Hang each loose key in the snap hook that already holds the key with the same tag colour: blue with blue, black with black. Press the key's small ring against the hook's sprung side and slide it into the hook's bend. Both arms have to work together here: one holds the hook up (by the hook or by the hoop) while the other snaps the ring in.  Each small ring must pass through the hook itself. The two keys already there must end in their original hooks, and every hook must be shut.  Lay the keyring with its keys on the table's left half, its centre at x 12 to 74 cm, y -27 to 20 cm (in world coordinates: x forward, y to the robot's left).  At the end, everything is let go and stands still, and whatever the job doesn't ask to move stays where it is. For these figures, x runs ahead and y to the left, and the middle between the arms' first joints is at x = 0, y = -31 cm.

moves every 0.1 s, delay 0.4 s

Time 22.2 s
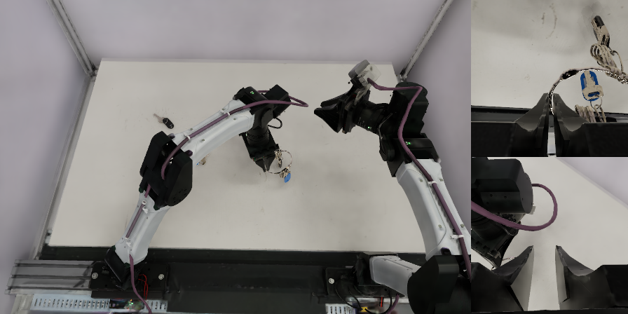C560 R548663379425517563565501576020 L519715364512599503594488531004

L500503501
L500503501
L500503501
L499503500
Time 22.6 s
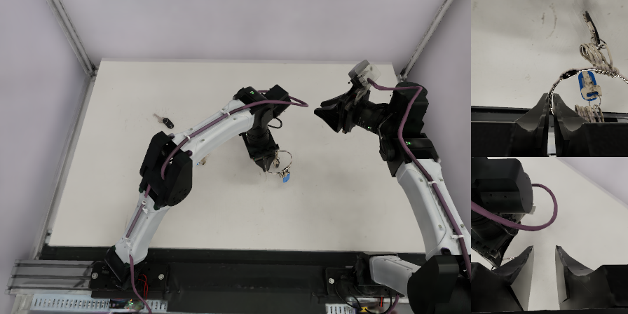C560 R548663379425517563565501576020 L519715364512599503594488531004

L499503500
L499503500
L499503499
L499503499
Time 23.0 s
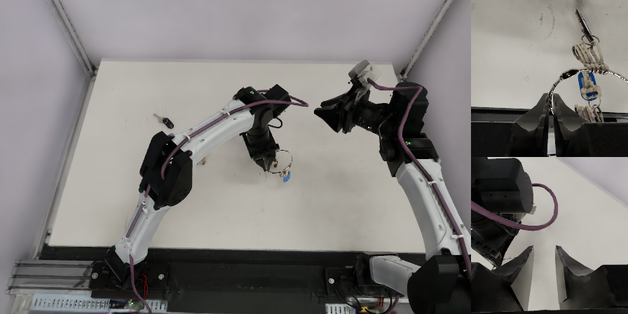C560 R548663379425517563565501576020 L519715364512599504594487531004

L499503499
L499503500
L499502500
hold
